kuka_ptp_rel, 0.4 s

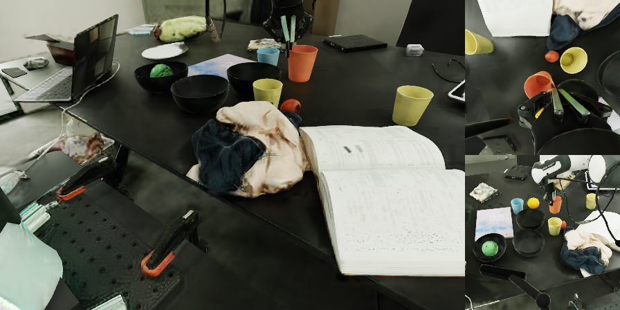R joints 3 45 6 -80 -14 129 -23, 741 84 147, 7 -10 -99, -63 77 -12, 4. Camera 53 -317 378, 60 54 -59, 65 -76 -2

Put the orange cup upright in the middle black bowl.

PTP_REL {A1 1.16, A2 0.13, A3 2.77, A4 0.86, A5 -1.29, A6 -0.60, A7 -6.52}
GRIP(0.0)
